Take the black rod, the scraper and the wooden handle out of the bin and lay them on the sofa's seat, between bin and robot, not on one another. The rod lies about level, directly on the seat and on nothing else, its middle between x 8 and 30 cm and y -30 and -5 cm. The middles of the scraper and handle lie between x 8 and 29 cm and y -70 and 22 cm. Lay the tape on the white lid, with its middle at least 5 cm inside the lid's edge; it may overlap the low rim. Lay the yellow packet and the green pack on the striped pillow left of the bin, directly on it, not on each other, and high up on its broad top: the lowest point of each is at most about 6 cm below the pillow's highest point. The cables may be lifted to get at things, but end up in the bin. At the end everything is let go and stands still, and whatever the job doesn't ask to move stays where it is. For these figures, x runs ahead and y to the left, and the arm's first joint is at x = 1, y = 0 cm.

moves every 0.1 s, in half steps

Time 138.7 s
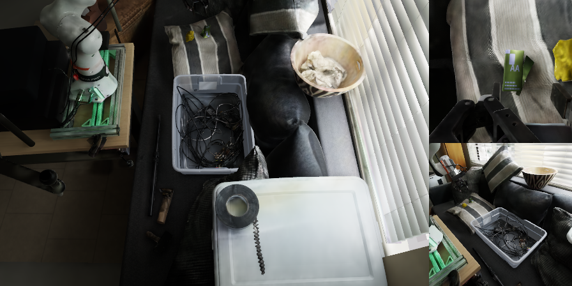C563 R477783593523595477403525506060e408653526

R504502505
hold
hold
hold
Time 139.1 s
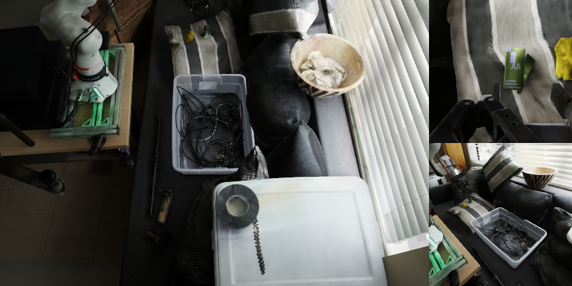C563 R477783594523595477403525506060e408654527

done
